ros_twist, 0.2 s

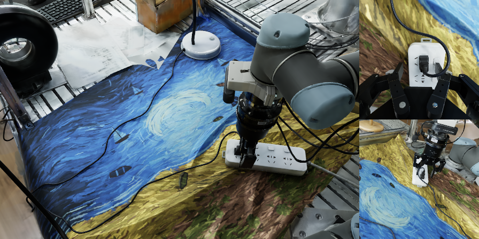R 321 -8 44, -1 -1 -100, 67 -74 0, 65. Camera 127 395 726, 45 -41 -80, -65 -76 2

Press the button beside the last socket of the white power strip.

twist: {linear: {x: 0.004, y: 0.002, z: -0.006}, angular: {x: 0.00, y: 0.00, z: 0.00}}
gripper: {position: 0.065}
